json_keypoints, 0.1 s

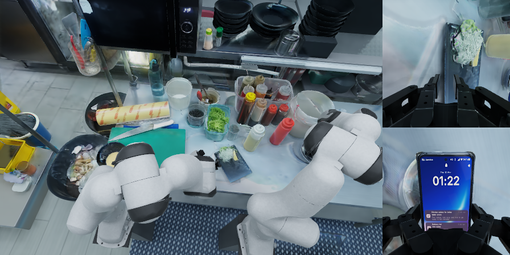R 441 -735 132, 0 0 -100, -94 34 0, 74. L 293 -140 56, 37 -60 -71, 37 -61 70, 22. Camera -157 -13 1165, 53 3 -85, 10 -99 2
{"right": {"points": [441.3, -734.9, 251.5, 485.6, -751.4, 131.6, 397.0, -718.9, 131.5]}, "left": {"points": [248.2, -68.4, 141.7, 300.6, -152.9, 71.3, 285.2, -127.2, 41.5]}}

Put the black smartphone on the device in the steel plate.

{"right": {"points": [442.7, -736.5, 248.6, 468.3, -745.9, 128.6, 417.0, -727.4, 128.6]}, "left": {"points": [245.7, -70.9, 143.5, 297.0, -156.4, 73.5, 281.4, -131.1, 43.8]}}
